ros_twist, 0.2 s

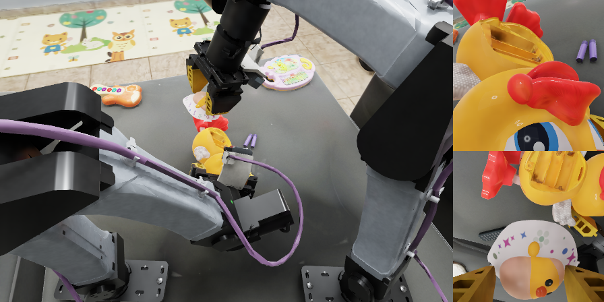R 279 68 230, -5 37 -93, -84 -52 -16, 48. L 216 36 75, 91 14 -40, 2 -96 -28, 82. Camera -70 26 551, 58 0 -81, 3 -100 2

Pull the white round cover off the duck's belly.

right_twist: {linear: {x: 0.000, y: 0.000, z: 0.000}, angular: {x: 0.00, y: 0.00, z: 0.00}}
right_gripper: {position: 0.030}
left_twist: {linear: {x: -0.087, y: 0.060, z: -0.016}, angular: {x: -0.62, y: -0.35, z: -0.01}}
left_gripper: {position: 0.041}
